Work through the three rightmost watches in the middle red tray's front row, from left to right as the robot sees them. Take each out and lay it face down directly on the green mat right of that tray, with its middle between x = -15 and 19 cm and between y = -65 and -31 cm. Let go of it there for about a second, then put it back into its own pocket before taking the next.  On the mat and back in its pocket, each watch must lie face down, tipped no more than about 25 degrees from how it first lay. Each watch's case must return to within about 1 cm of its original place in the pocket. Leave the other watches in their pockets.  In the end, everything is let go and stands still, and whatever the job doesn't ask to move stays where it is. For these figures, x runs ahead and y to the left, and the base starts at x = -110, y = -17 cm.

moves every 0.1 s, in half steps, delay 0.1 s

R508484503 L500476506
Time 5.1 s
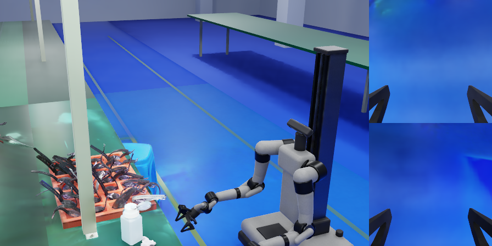C520 R495855781425565486466480592089e609804812 L544857649434566463467518592089e651804700

R512468509501500498500 L504454512502502501500
R520446514499498497500 L503412520501504503500
R530438522499498496500 L506394525503506503500
R536430524500496494500 L508384531504506501494
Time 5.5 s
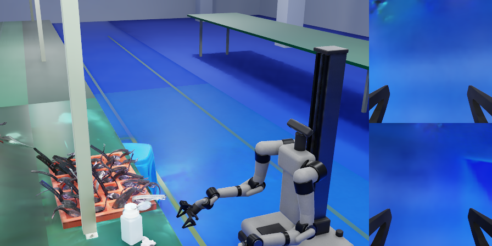C520 R498844781426566484464482592089e611804815 L544841653433566465469518593089e653804698

R535430521500496494500 L511390529504506499494
R534430519499496496500 L508386531504506501493e493496495
R534430519499498496500 L506380525503504503500e483492494
R536432519500496494500 L501374526502504505494
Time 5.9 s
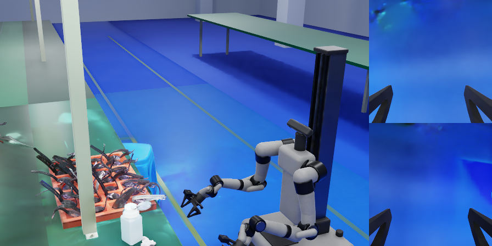C520 R505829784430569482461484591089e614804821 L547821659433568470473516595080e652803696

R534430519500496494500 L500374530502506505500
R534428519499496496500 L501376532503506503494
R532426516499496496500 L501376532505506504500
R531424515499496496500 L499372532504506506494
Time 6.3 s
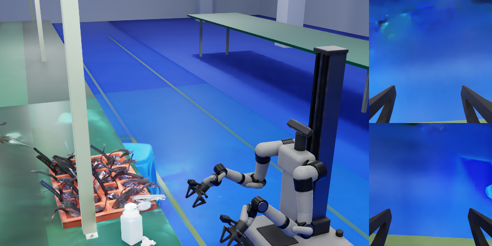C520 R512817787433571480459486590089e614802824 L547801665432568473475513596074e647799693

R531424515499498496500 L502372524500512511500
R517444511 L505416510499506504500
R504472506 L506458502499496496500
R516470510499498496500e519434524 L503442514500502500500
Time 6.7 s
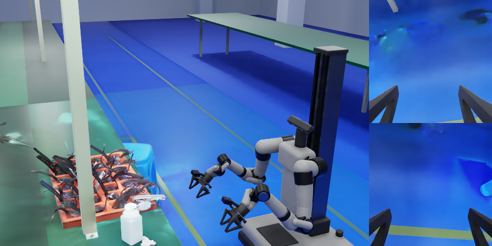C520 R516805788434572478457488589089e615795827 L547781669428565476479512597069e644788688

R516468514e516432527 L505448515503500497500
R516438521503500499500 L503420520502508505500
R510454512 L506440513502504501500
R507474509 L505462510502498494500
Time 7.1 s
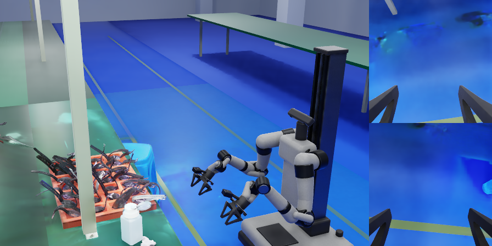C520 R519799790436573477456489589089e618785830 L547771672426565480482510598069e644779689

R516462510501500496500 L505442510502502501492
R515468516 L505448515504500495492
R518442515501498498500e514428526 L505420521502506505500
R512456509e515426529 L506440513502502501500
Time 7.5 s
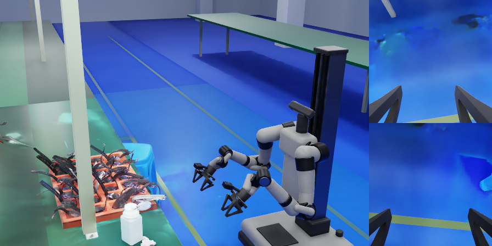C520 R522795790438575476455491589089e621777831 L548764673427566480483510598060e645771690

R505474515 L504462512504498495500
R512460513 L506446513502502501500
R516468514 L506450513503502499500
R504472512 L505462510501498496500
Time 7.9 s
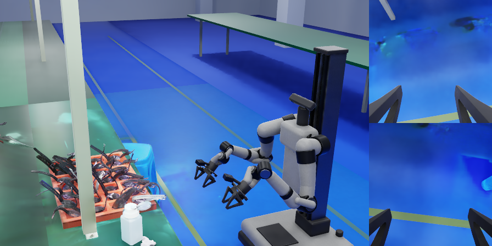C520 R525788792439575475454492588089e625765835 L548754676426565482484509598060e646761691

R513456511501498498500 L503440514502502501500
R515466516 L504448512503500497500
R519442513501498496500 L505420517502506505493
R514460507 L504438512502502501493
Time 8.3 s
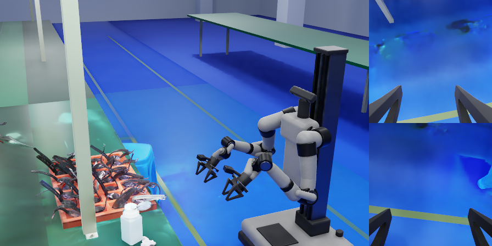C520 R527782793440576475453492588089e628755837 L548745679427566484486508599058e646752692

R508476507e511430517 L505460510501498496500
R514460507501498498500e514428520 L507442511502502501500
R516464514 L507450511504500495500
R518440515501498498500 L504420518502506505500
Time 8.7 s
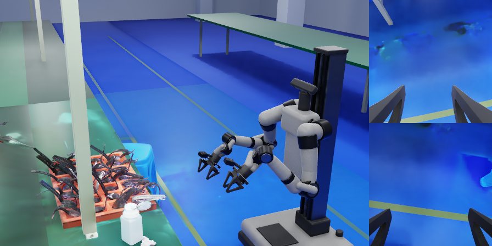C520 R529778793442577473452494588089e630745839 L549738681427566485487507599053e647744693

R513458511 L504438512502502501500
R508476507 L505460510501498496500
R517462506 L506440513502502501500
R516464514 L507450511503500497500
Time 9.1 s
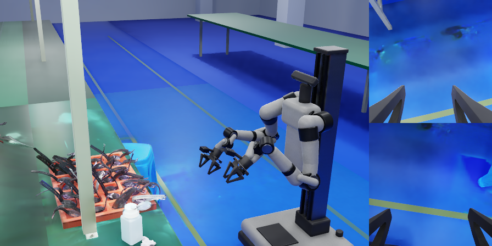C520 R532772795443578473452495587089e633733840 L549727683426566487488506599053e647733694

R519440513501498498500 L505420517502506505493
R514460507 L505438510502502501493
R508474507 L505460510501498496495
R516462508501498496500 L504440512502502501500
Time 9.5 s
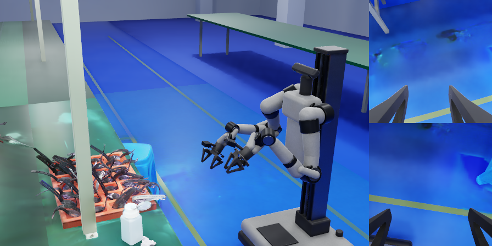C520 R535765795444578472451496587089e636723842 L550717686425566489490506599046e648724695

R516464514e509426516 L506448513503500497500
R519440513501498498500e511422521 L505422517502506505500
R514458509 L505438510502500501500
R507474511 L505460510501498496500
